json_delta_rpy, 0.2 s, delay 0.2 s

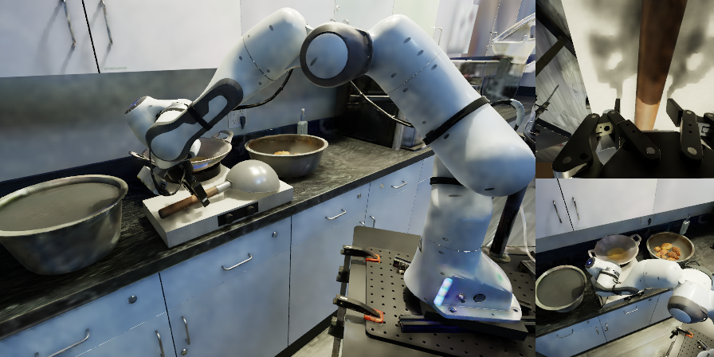R 666 -94 78, -23 -34 -91, 83 -56 0, 67. Camera 226 611 505, 27 -87 -40, -96 -29 -1

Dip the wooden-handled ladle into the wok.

{"arm": {"position": {"x": -1.2, "y": 0.2, "z": 0.7}, "grip": 0.72}}
